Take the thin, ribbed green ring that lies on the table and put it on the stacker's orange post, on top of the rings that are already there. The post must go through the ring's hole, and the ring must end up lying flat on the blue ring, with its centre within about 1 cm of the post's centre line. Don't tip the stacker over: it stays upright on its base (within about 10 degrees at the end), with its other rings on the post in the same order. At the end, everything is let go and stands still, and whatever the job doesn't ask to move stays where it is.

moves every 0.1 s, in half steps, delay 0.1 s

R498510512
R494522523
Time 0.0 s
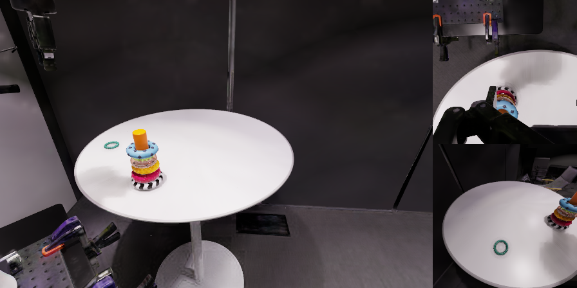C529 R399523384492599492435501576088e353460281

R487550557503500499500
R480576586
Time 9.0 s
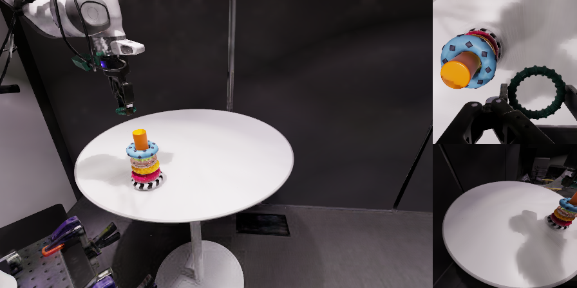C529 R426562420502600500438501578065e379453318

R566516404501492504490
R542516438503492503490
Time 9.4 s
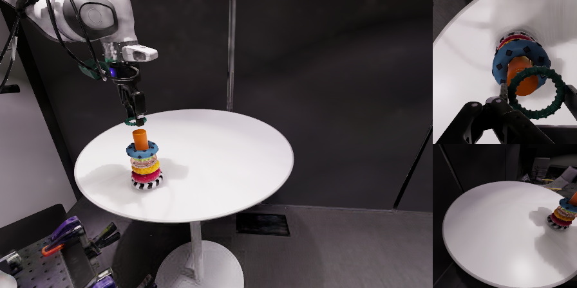C529 R437564404501600498438502578065e376452312

R499502502503492503490
R497500508503492503490
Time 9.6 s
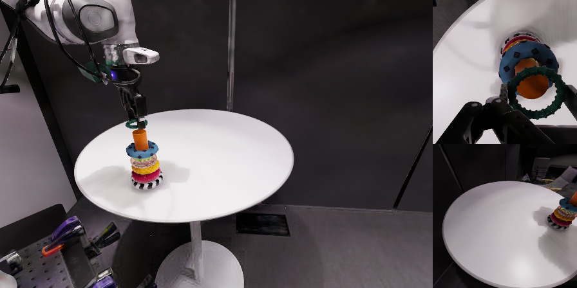C529 R438565402501600498438502578065e376452311

R497498509503492503490
R497498509503492503490
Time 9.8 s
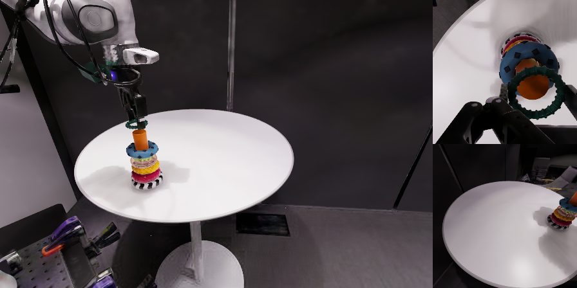C529 R438565402501600499437502578065e376452311

R497498509503494503490
R498498506
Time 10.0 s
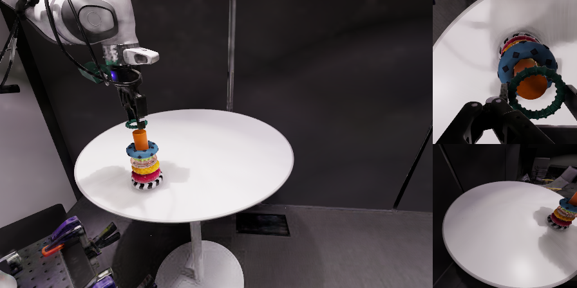C529 R438565402501600500436501577065e376452311

R500498506
R501500504
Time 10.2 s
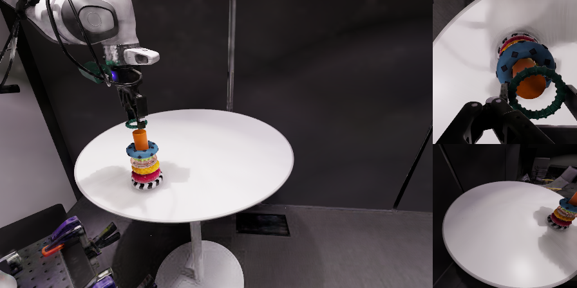C529 R438565403500600500435500576065e376452311

R499500504
hold
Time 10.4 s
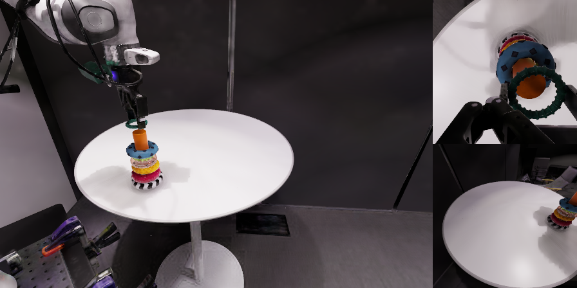C529 R438565403500600500435500576065e376452311

hold
hold
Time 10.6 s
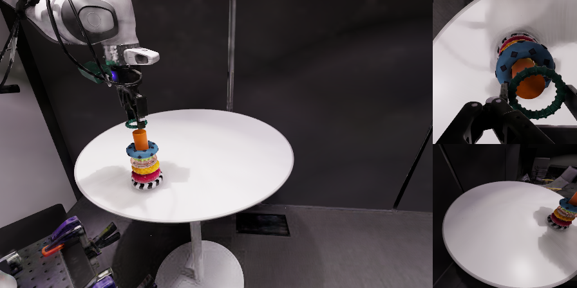C529 R438565403500600500435500576065e375452311

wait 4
R503506499
R504512495
R504518495
R504526493
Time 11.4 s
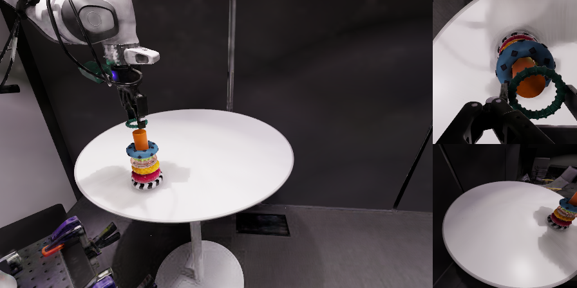C529 R438565403500600500435500576065e376452311

R502530494
R501534496
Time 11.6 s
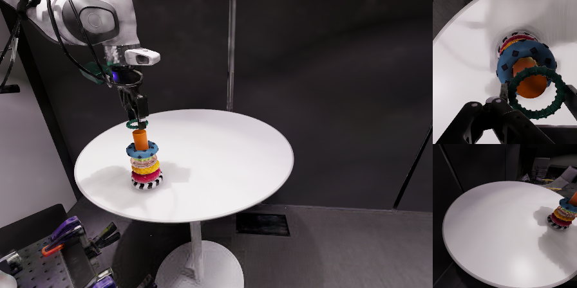C529 R438566403500600500435500576065e376452312

R501532496
R501532496
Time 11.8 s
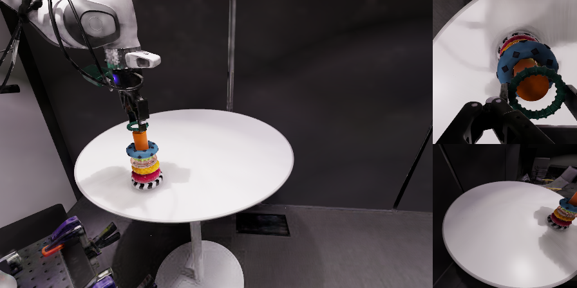C529 R438568403500600501435500576065e376452312

R501534496
R501536496
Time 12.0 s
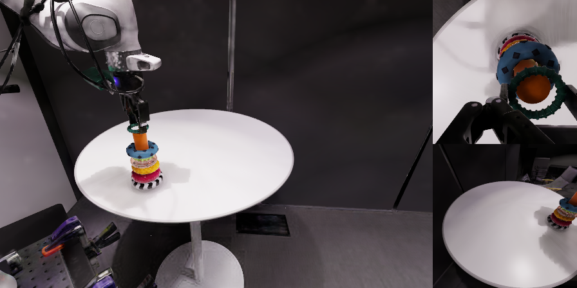C529 R438570403500600501435499576065e377452313

R501542496
R501546496
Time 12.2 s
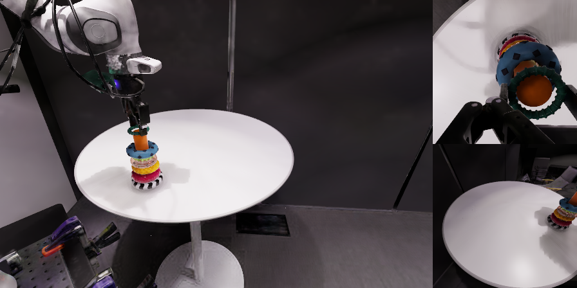C529 R438571403500600501435499576065e378452313

R501538496
R501536496
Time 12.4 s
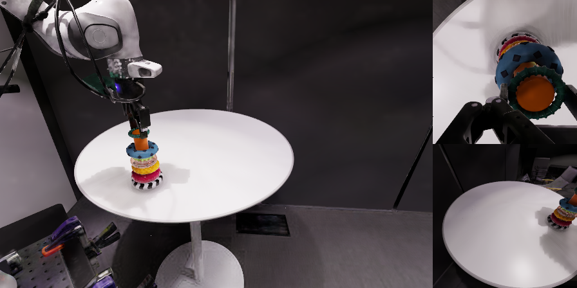C529 R438574403499600501435499576065e379452315

R501532496
R502532494
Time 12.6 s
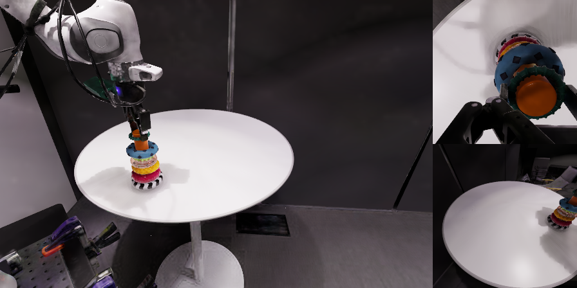C529 R438576403499600501435498576065e380452315

R502528494
R503528492
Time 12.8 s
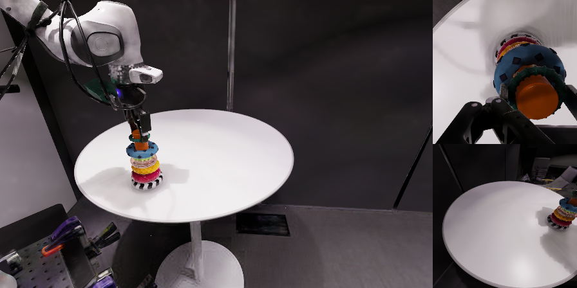C529 R438577403499600501435498576065e381452316

R503530492
R503526492
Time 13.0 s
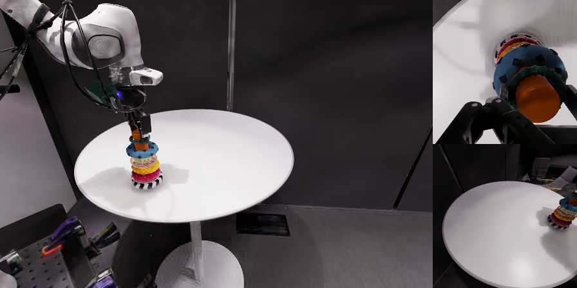C529 R438578403499600501435498576065e381452316

R503526492
R504522495
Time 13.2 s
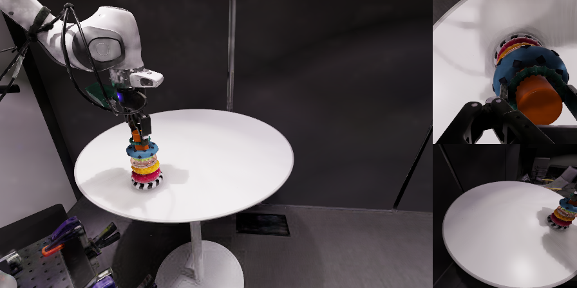C529 R438579403498600502435498576065e382452317

R504518495
R504516493
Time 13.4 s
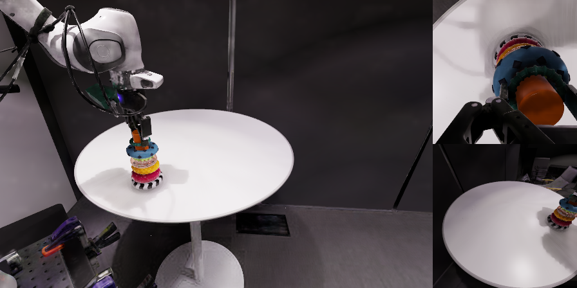C529 R438580403498600502435498576065e382452317

R504514493
R504512493
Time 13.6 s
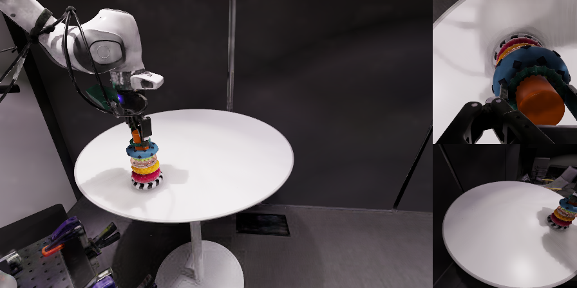C529 R438580403499600501435498576065e383453317

R502510494
R501508496
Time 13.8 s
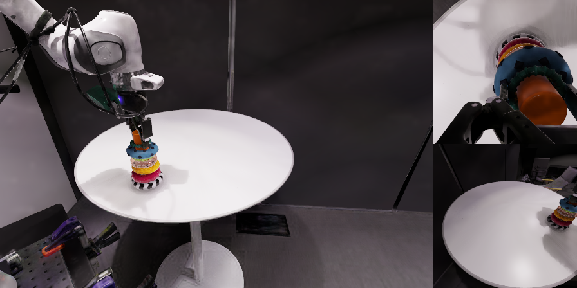C529 R439581402499600501434499575065e383453318

R499504497
hold
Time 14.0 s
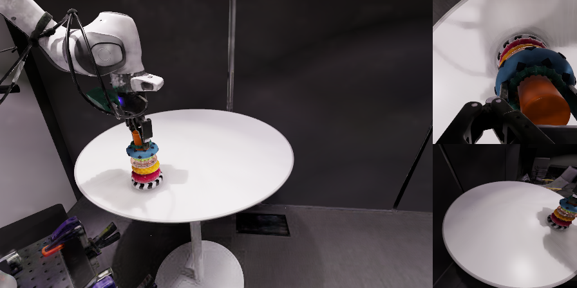C529 R439582402500600500435500576065e383453318

hold
hold
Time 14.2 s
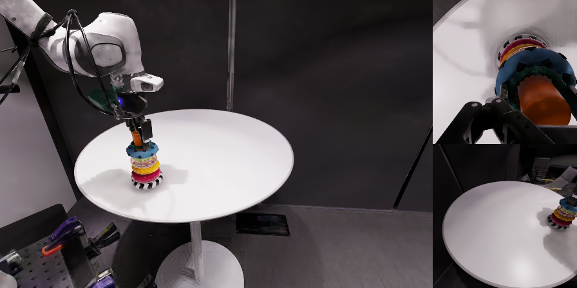C529 R439582402500600500435500576065e383453318

R500498500500500500523
R500498500500500500523
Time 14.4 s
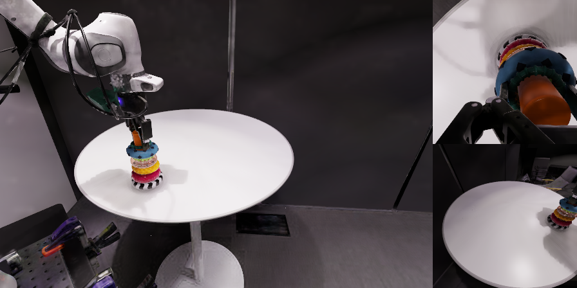C529 R439582402500600500435500576065e383453318

R500498500500500500523
R500498500500500500516
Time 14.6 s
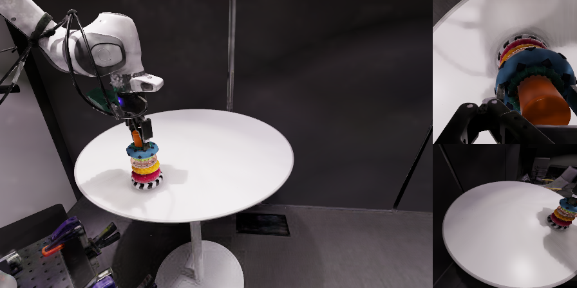C529 R439582402500600500435500576076e383453318

R500498500500500500508
hold
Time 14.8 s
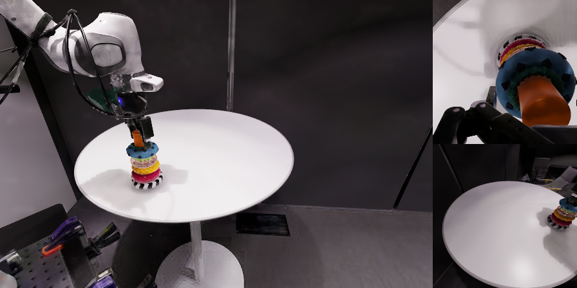C529 R439582402500600500435500576088e383453318

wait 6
R500480500
R500462500
R498428499
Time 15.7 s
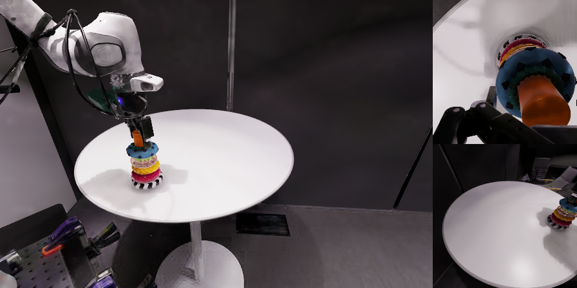C529 R439581402500600500435500576088e383453318

R497398497
R495382496
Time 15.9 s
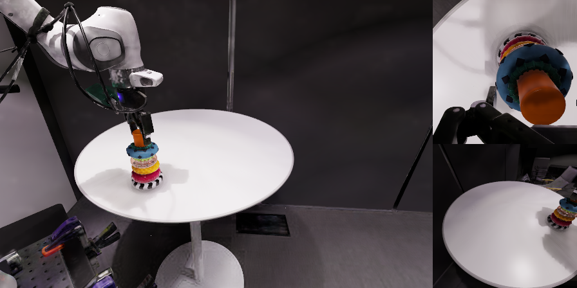C529 R439576403501600500435501576088e380452315

R492378497
R491400497
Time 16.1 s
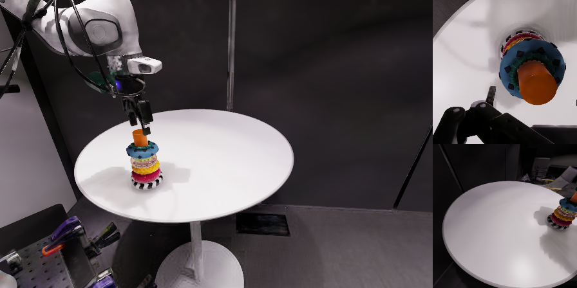C529 R440566402503600500435502576088e376452312

R488422498500498506500
R488456498502498507500
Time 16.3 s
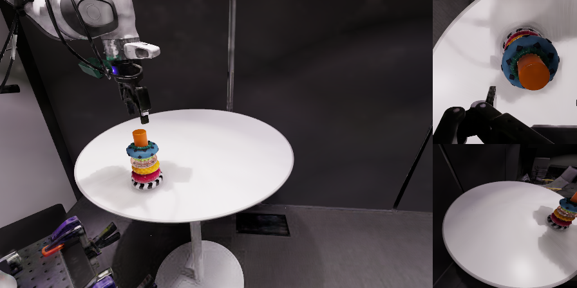C529 R440559402504600500436503577088e374452310

R487478500501498509500
R487492500501498509500
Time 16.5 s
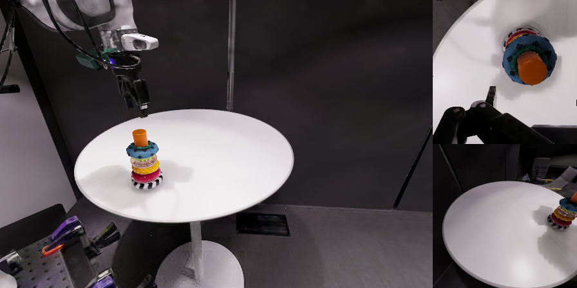C529 R440557402504600500436503577088e373452309

R487496500501496509500
R489496503501496509500
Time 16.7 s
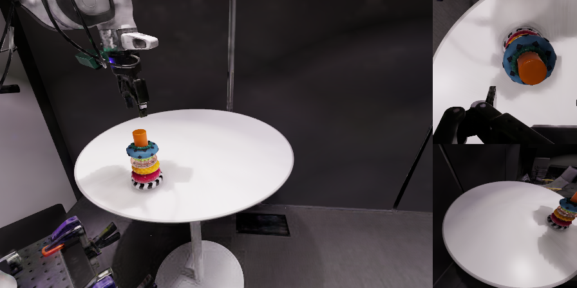C529 R440557402504600500436503577088e372452308

R489496503501496509500
R493496502500496506500
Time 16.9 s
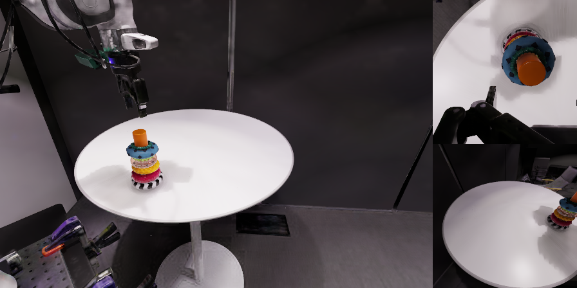C529 R439557402502600500436502577088e372452308

R495496503
hold
